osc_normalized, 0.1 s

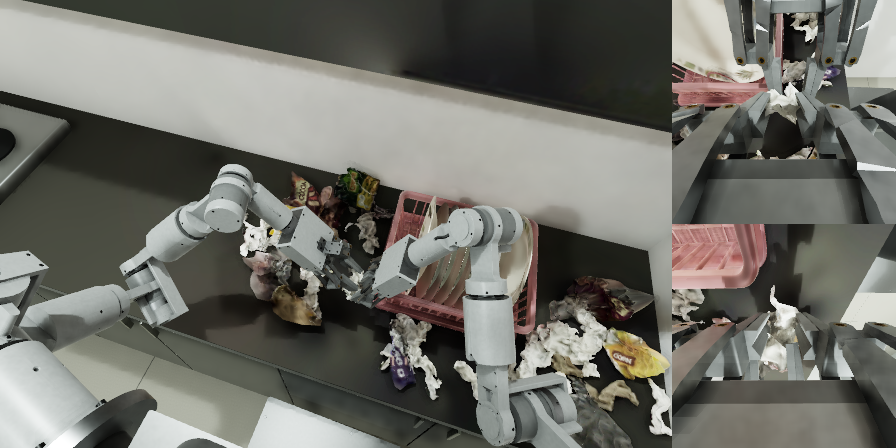R 396 64 150, -1 42 -91, -100 -1 1, 29. L 406 88 173, 7 -61 -79, -100 -6 -4, 28. Camera 15 -10 981, 53 18 -83, 33 -94 0

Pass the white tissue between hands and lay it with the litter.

[0.000, 0.000, 0.000, 0.000, 0.000, 0.000, -0.70, 0.004, 0.002, 0.000, 0.000, 0.000, 0.000, 1.00]
